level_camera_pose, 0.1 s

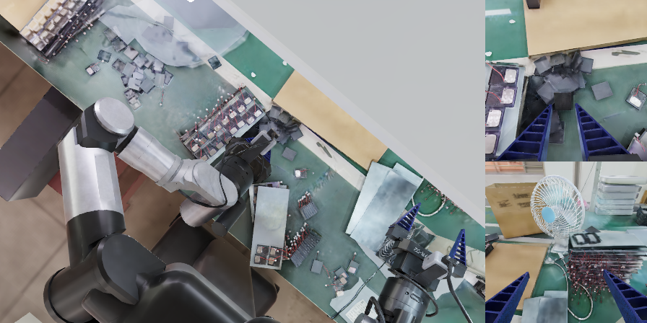R 415 988 -116, 51 25 82, 85 -2 -52, 103. L 57 1190 51, 46 75 48, 72 0 -70, 34. Camera 1228, 0 100 1, 100 0 0
R604747221551525582585498448103 L514797263546575548572500430034

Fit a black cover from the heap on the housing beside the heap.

L515798264546575548572500430033
